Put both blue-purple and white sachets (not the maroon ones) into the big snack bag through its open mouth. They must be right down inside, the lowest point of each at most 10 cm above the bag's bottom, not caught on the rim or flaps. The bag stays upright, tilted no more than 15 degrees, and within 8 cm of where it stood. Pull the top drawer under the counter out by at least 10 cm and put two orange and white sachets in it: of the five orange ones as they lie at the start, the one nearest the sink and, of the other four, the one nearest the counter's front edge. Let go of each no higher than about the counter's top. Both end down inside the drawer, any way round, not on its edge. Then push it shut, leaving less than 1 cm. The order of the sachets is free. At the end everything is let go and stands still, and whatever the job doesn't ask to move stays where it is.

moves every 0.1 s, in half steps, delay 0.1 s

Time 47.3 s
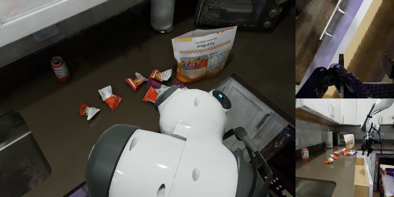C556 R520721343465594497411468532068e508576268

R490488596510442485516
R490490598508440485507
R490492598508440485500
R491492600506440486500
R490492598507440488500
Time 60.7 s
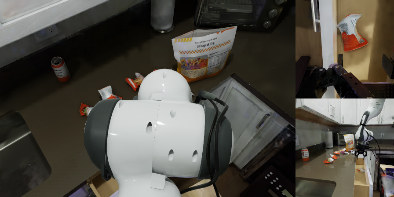C556 R521737356500600499437501577066e504582286

hold
hold
hold
hold
hold
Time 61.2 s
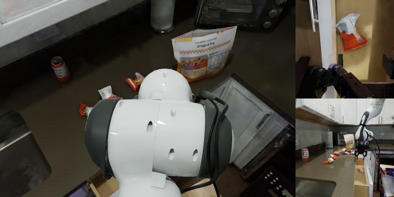C556 R521737356500600500437500578066e504582286

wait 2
R500486500
R500474500
R499444498
R499416496
R495384491498496501500
R490360493500492500500
R463380496501480498500
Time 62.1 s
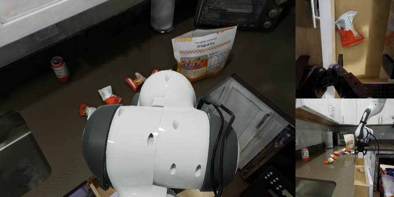C556 R521729358499600500436499577066e505580281

R445410495501468498500
R426448494501458496523
R415474493501448496523
R415488493500444494520
R417490492500444494511
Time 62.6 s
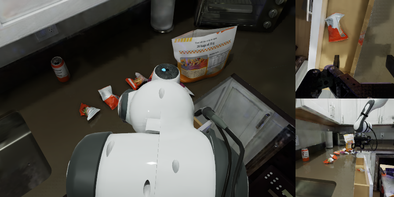C556 R510716362499600504421497561082e503576269

R420488498503444495500
R422486503505442495500
R422482510507442494500
R420482512507442496500
R419482515507442496500
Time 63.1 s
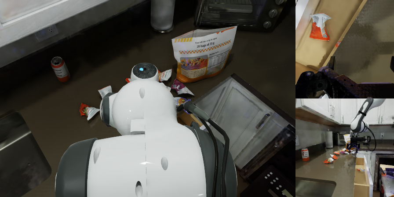C556 R494715363498600505405497530088e500576269

R419484515507444496500
R419486517507444496500
R418488517507444496500
R418492519507444496500
R416494520505444496500
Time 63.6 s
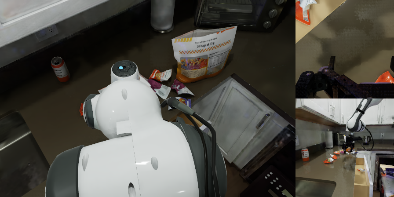C556 R479713366497600509400498494088e498576270

R415496522505444496500
R415496522505444496500
R413496524506444498500
R413496523506444498500
R413496523506444498500
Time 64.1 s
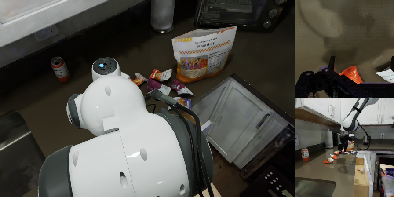C556 R464711370495599512408500460088e494577272

R413496523506444498500
R411496523506446498500
R415496524506448498500
R436498518504462499500
R446500515504466499500
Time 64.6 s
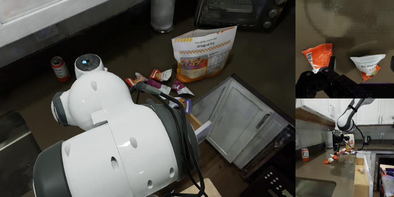C556 R449710373492599513427503431088e491579276

R454500513504472499500
R457498510504474499500
R459498509502476499500
R465498508502480499500
R469498507501484498500
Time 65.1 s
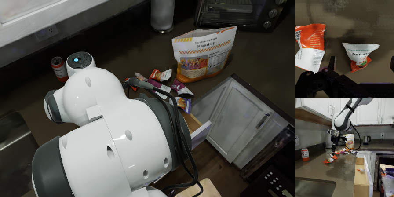C556 R441710376490598514440505420088e490580279

R473498506501486498500
R474498503501486498500
R476498503501486498500
R480498502499488498500
R485498500499492498500
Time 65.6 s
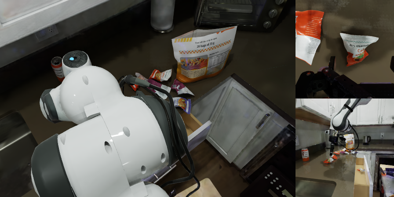C556 R437709377488598514447506415088e489581280

R491500498
R495500497
R495500497
R495498497
R497498497
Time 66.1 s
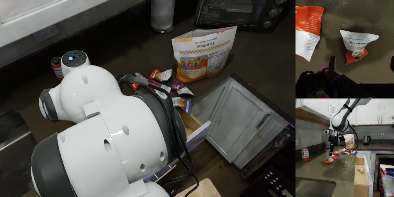C556 R436709377488598515449507414088e488581281

hold
hold
R504500499
R504500501
hold
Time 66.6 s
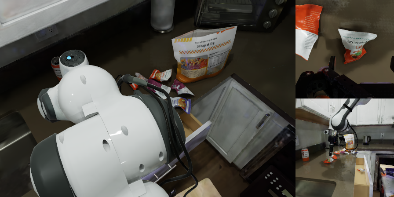C556 R435709377488598514450506414088e488581281

hold
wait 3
R499506502497496497500
R495514505494492493500
R492530515485484485500
R488546522482478480500
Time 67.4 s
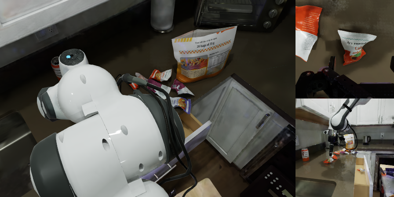C556 R435710376490599511451505413088e487582282

R487558529482478480500
R486564531485480483500
R489568526489486491500
R493566521494490493500
R498558515497494497500
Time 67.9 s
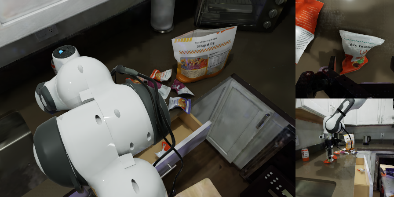C556 R433719379499600500461500408088e483588292

R499550511
R497536511
R495526512
R495514512504496501460
R495508512506496500460
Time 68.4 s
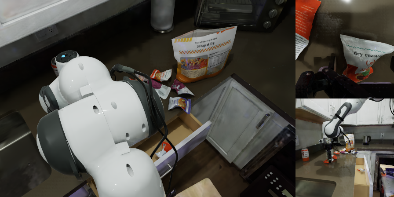C556 R434727379501600497462498408087e482592297

R497504511506496500460
R497504511506498500460
R497504511505498503460
R497504511505498503460
R498504507504498501460
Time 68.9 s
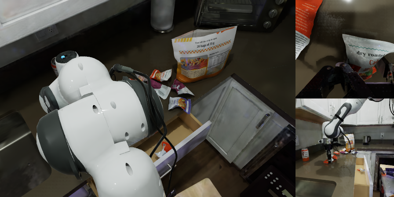C556 R433727380501600498462499407045e481592297

R499504502502498501460
R499504502502500501462
R499504502502500501462
R499504502502500501462
R499504502
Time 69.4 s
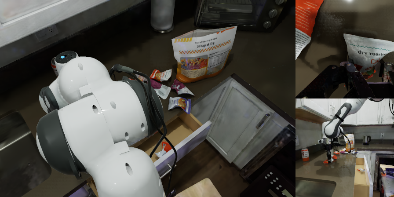C556 R433727380501600499463500407038e481592297

R501506502
R501504498
R501504498
R501488498
R501472498
R503442497503500503490
R505412495505500505490
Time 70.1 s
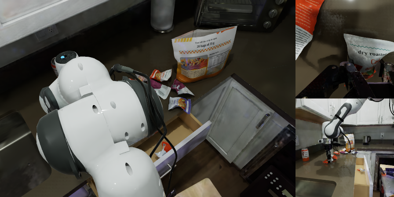C556 R433726381500600501463501407038e482592296

R510404485514500513490
R518408474520500519490
R520430461518502520490
R524450454513502517490
R519466457507502510490
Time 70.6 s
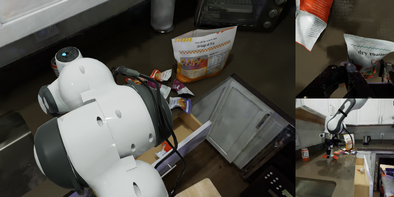C556 R433715383493599513463509407038e485586290

R514476463502502508490
R508480471
R507482475
R506482477
R507482479
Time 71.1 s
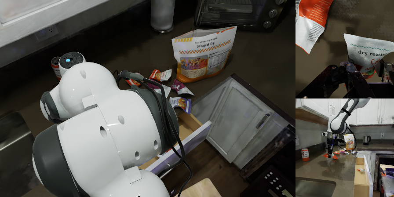C556 R434714381490598516463511408038e486584286

R505484482
R504486484
R503492489
R502498493
hold
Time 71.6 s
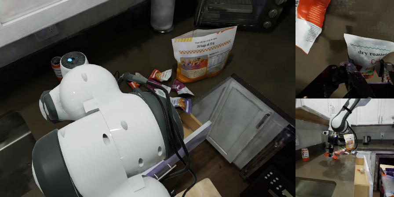C556 R435711378488598516462510408038e488582283

R500504500
R499504502
R499504502
R497502505
R497502505
R497502505
R497502505
R497502505
R506502498498508501490
R515504494498516501490
R531504483496532501490
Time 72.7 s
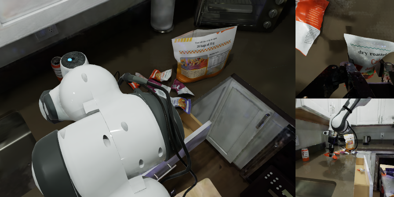C556 R435711378489598514461509408038e488582282

R546506470496546501490
R557504459494554502490
R563498451496558501490
R564494449498560501490
R564490447499562502490
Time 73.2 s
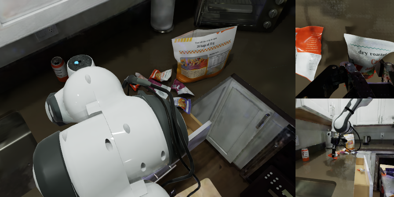C556 R443714374491599512439504421038e489581281

R562490447501562502490
R562492447501560502490
R560492448500560500490
R560494448500560500490
R561494450500560500490
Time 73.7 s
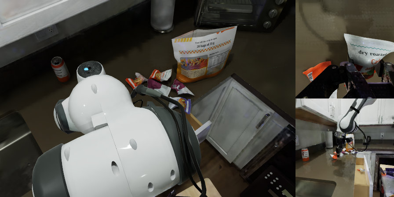C556 R454714366494599510415500448038e492578274

R563494449502560499490
R565494450502560499490
R567494450501560498490
R567494452501560498490
R570494453499560498490
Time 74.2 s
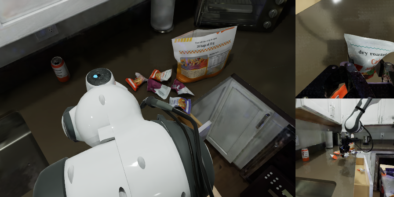C556 R463715359497600508402498482037e495576268

R569494451499558498490
R569494451499558498490
R569494449499560498490
R568492447498560499490
R568492447498560499490
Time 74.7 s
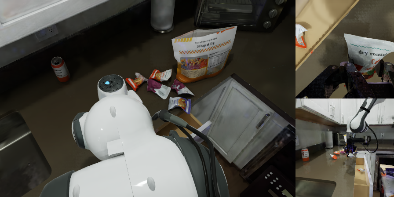C556 R474715352498600506401497517037e498574262

R568492447498560499490
R568494447498560499490
R566494446496560499490
R566496446496560499490
R562496447496560499490
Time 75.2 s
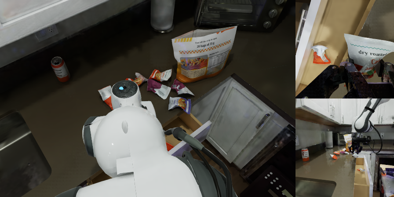C556 R485716344499600502413498550037e500574256

R557504453498554499490
R550512455498548501490
R539528462500540500490
R531540468500532500490
R521556478502524499490
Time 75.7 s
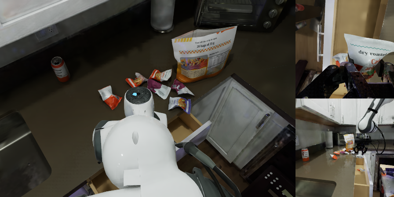C556 R494718337500600499430501572037e500573253

R513568486502516499490
R508558492502512499490
R505558496502508499490
R504554499502508499490
R504550501504506499490
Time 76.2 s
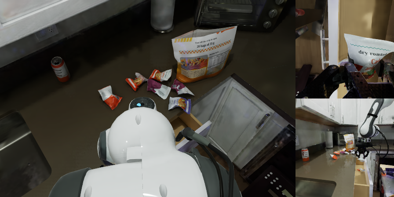C556 R496727335500600498435501576037e500574260

R502538499504506499490
R502534499502506499490
R502528501502506499490
R501526502504506499490
R501526504504506499490
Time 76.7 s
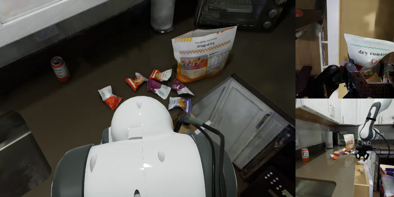C556 R497733334500600498435501576037e500575268

R501520504
R501520504
R502522506
R502516506504504499521
R502512506504504499521
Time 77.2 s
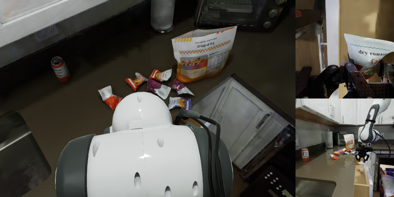C556 R497736334499600498436501577037e500576272

R500508506504504499521
R500504508504504499515
R500502506502504499507
R500502506
R502504506
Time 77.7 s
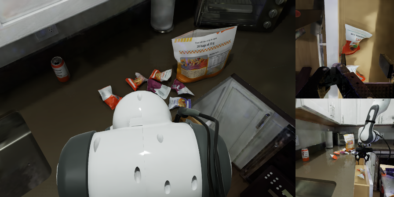C556 R497737334499600499436500577058e500577273

R501504504
hold
hold
hold
hold
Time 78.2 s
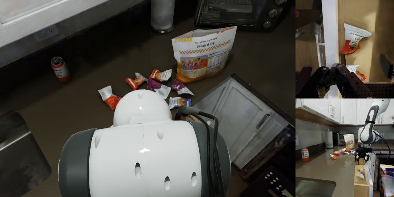C556 R497737335500600499437500578059e500577274

hold
hold
R518478491502498501460
R535458484503498503460
R565460486507498509460
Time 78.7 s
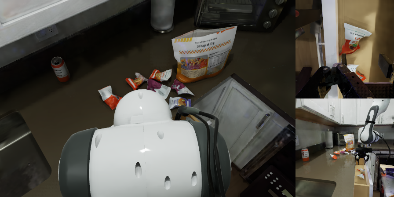C556 R498737335500600500437500578052e500577274

R584464482508496514460
R596474481509496518462
R569484480506494515472
R566490483506494515481
R565494488509492516490
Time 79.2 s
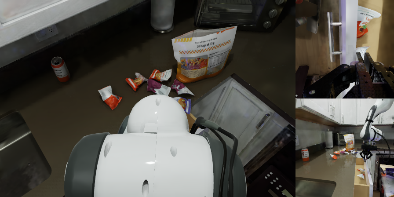C556 R513734335494600505438492578006e503576270

R569496493510494520500
R572508496511494524500
R569522501511492526500
R551546502511492524500
R532562503513492523500
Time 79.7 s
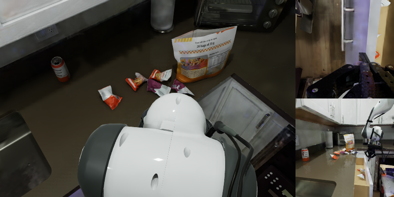C556 R526735333483598510438481576000e507577272

R510568507512494521500
R499566511512494520500
R488548522511494518500
R480532531513494517500
R474518541514494519500
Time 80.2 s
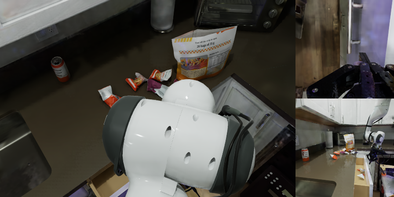C556 R529745333471595514439470574000e511582285

R469508544516496518500
R466502549516496518500
R463500552518498518500
R455498563518498520500
R447496571519496522500
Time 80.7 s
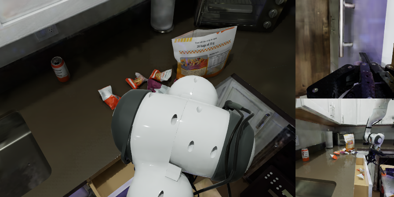C556 R525747337462591518441461571000e513585290

R443494576519496522500
R441494579521496523500
R439494579521496523500
R441492579521496523500
R443492576519498522500
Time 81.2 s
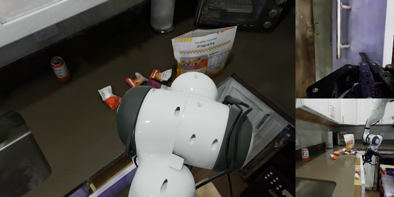C556 R518747346452585523445451567000e514587294

R444492574519498522500
R447492571518498518500
R452492566517498516500
R461492553516500512500
R466492547513500509500
